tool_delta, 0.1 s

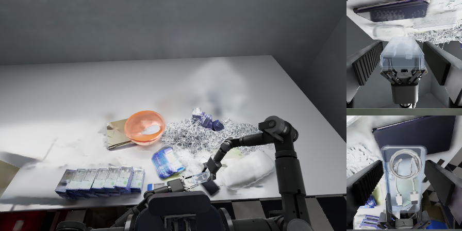R 216 1189 511, -22 97 -9, 38 0 -93, 62. L 141 1191 482, 90 25 37, -38 -3 93, 59. Camera 1280, -1 74 67, 100 1 0

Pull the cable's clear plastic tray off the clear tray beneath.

R500500500500500500513 L500500500500500500488
